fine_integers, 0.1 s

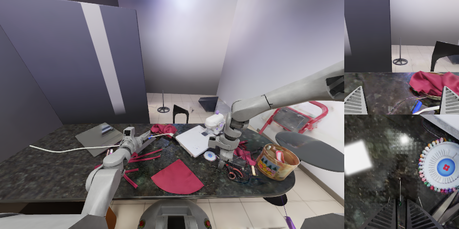R 280 -268 15, -1 -1 -100, 91 -42 0, 14. L 457 243 137, 95 -1 -30, -1 -100 1, 119. Base. Camera -116 25 614, 86 0 -50, 0 -100 0
28014,-26793,1451,26432,16896,-180,1355,45703,24256,13678,25243,-45,18544,11851,0,0,0

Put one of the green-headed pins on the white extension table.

28123,-26598,1446,26468,16911,-89,573,45701,24256,13681,25259,-48,18525,11851,-15,-21,-3
